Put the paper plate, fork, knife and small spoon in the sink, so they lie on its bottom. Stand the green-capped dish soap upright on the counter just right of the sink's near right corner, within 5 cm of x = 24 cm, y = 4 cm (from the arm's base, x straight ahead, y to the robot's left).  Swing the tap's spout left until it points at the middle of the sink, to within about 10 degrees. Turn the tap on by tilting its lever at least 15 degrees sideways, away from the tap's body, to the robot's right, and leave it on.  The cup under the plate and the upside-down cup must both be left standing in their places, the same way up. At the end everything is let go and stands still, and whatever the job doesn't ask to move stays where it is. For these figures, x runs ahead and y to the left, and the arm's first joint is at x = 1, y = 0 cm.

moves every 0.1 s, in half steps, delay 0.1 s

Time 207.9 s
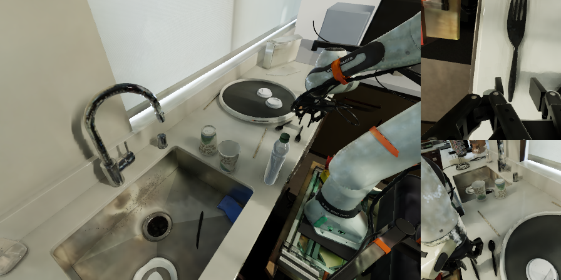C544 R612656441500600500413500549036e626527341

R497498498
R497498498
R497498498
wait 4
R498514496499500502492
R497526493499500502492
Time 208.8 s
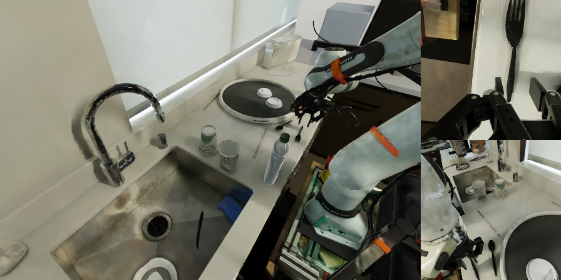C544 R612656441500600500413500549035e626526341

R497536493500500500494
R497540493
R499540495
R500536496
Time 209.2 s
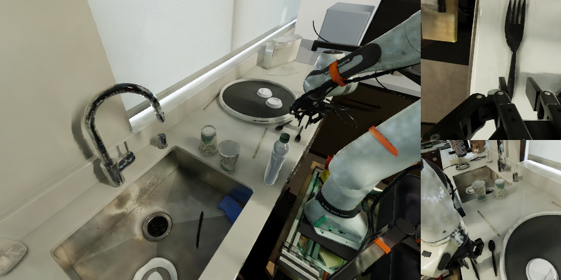C544 R611658440500600501413500549028e625526343

R501532498
R501530498
R501530498
R501528498
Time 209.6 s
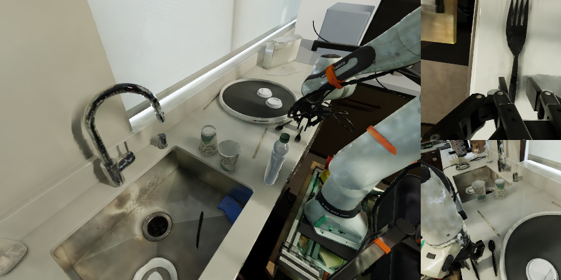C544 R611662440501600501413500550029e623526346

R501524498
R500518500
R498514499
R498510499
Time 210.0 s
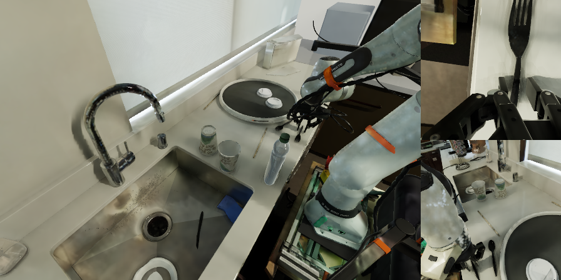C544 R611664440501600500413501550029e622526348

R498510499
R498508499
R498508499
R497506498
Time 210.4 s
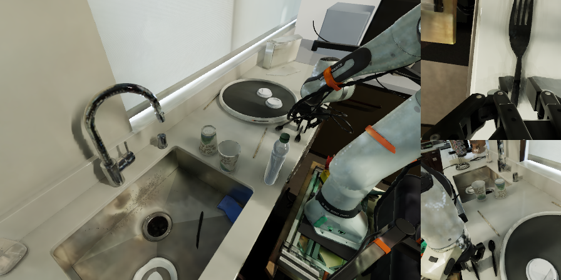C544 R611664440501600500413500550029e622526348

R498504499
hold
hold
hold
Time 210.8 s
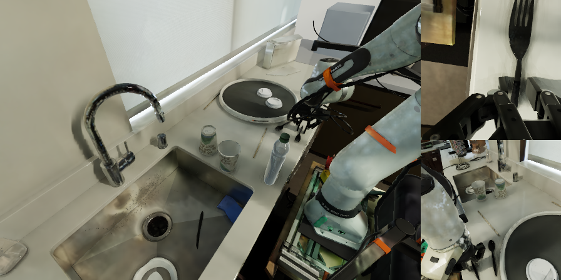C544 R611665440500600500413500549029e622526349

hold
R500498500500500500472
R500498500500500500472
R500498500500500500475
R500498500500500500485
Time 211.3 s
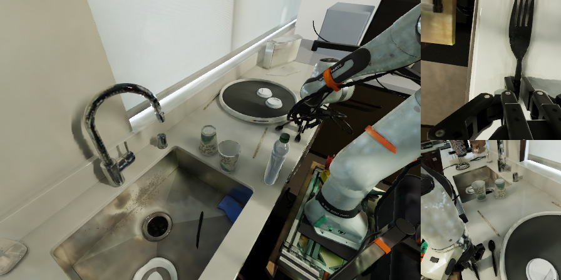C544 R611665440500600500413500549012e622526349

R500498500500500500492
R500498500500500500492
R500498500500500500492
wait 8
R498470499
R495440497
R468404483498498499492
R446376469
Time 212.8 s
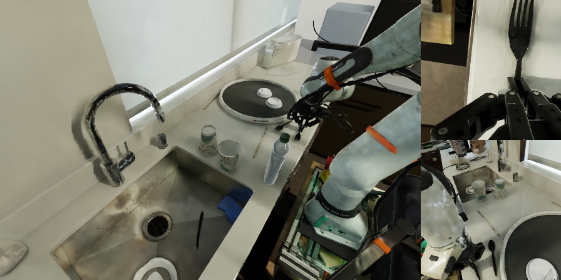C544 R610662440500600500412500548008e624526346

R419370456499498497492
R404374442501498498492
R410400440
R416422442501502498492
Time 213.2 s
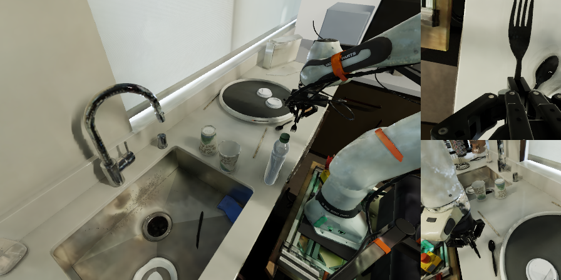C544 R598645436499600500410499544008e629528333

R423442446499502497492
R423454446
R423462446497502498492
R422462448
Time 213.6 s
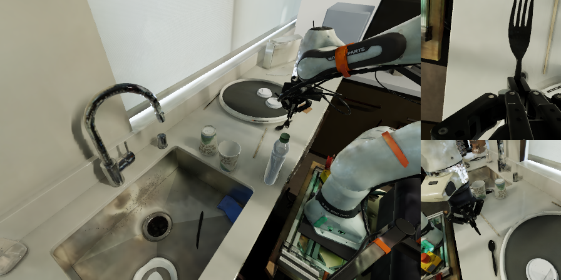C544 R585635429499600501409498542008e633531325

R422466448498502496492
R421466449498502496492
R420468451496502495492
R418470450496502495492
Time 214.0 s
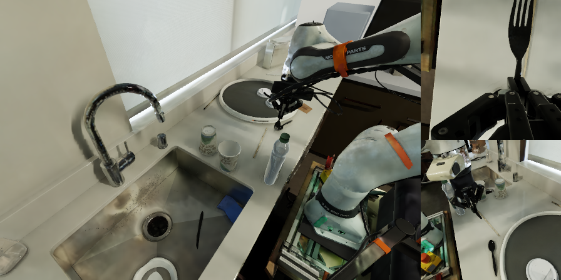C544 R572631422498600501408497540008e635532324

R417472452497502493492
R417476452497502493492
R417480452497502493492
R418484455497502493492
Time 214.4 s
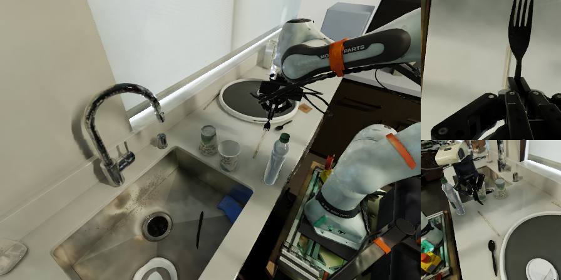C544 R559627415497600501407497537008e635532325

R417488456497502493492
R414490457495502492492
R412492456495502492492
R411494458495502492492
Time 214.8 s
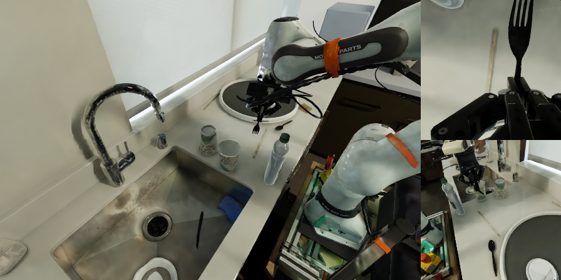C544 R546625408496600501406496534008e633530327

R411494458496502491492
R408494458498504492492
R408494458498504492492
R407498457497504493492
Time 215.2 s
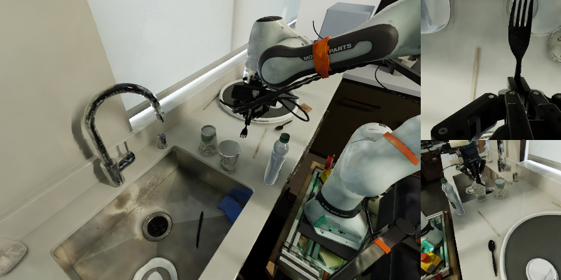C544 R534623402497600501405497532008e629528331

R405500456497502493492
R405502456497502493492
R405506456497502493492
R404510453497504493492
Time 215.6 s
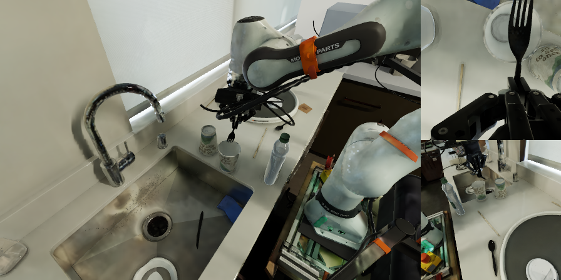C544 R521622395498600501404498529008e623527334

R404512453499504495492
R404520451498504496492
R404528451
R404534451498504496492
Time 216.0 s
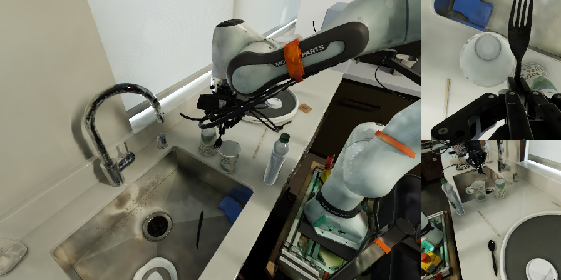C544 R509623387499600501404499527008e615525338

R411544450
R415554448499504497492
R417560447
R426568448499504497492
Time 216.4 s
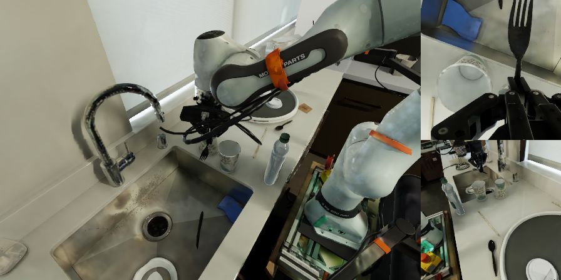C544 R498628379499600500403499526008e606525342

R432574450
R438578453501504498492
R444584454
R450588455
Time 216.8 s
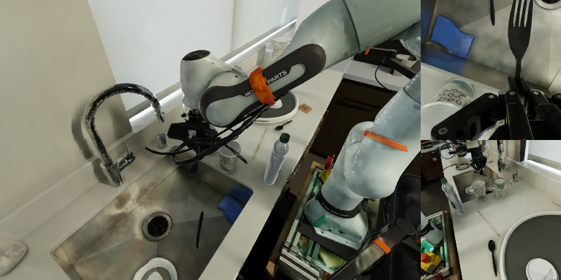C544 R490637371499600498403499525008e598525345

R453590458504504498492
R458592458
R460596457
R462596458504502498492
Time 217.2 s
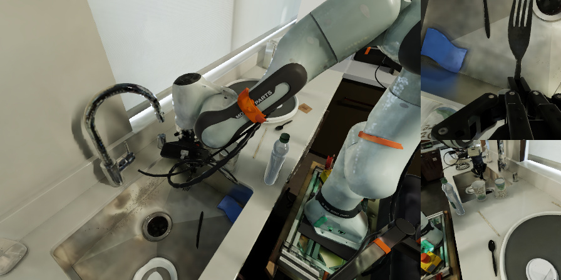C544 R485649364499600499403500525008e589527349

R465598458
R467600459
R468600457
R469602458
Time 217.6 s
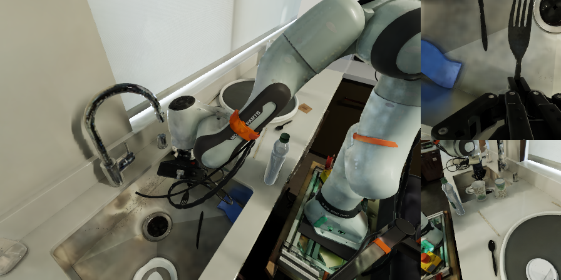C544 R482662358500600499403500524008e579530352

R469602458
R471604459
R472606462
R473608467
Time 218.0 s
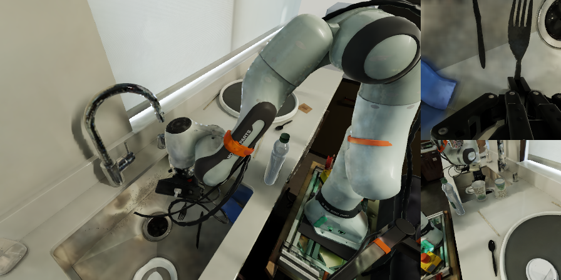C544 R479675352500600499403500523008e570535355

R475608468
R476608474
R479602480
R482590484
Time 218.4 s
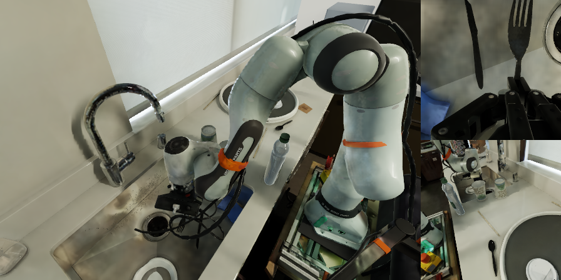C544 R477689347500600499403501524008e560542356

R483578490
R485562491
R487552494
R489544495
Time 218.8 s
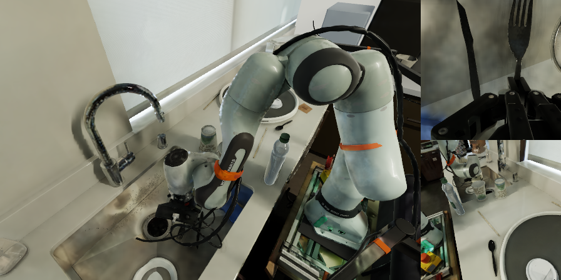C544 R476699346501600499403501524008e553548357

R490540497
R492536498
R492536498
R492536498
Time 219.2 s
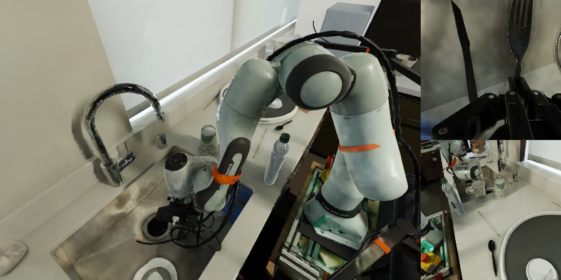C544 R476703345501600499403501524008e550550357

R494536499
R495530497
R495524497
R495518497
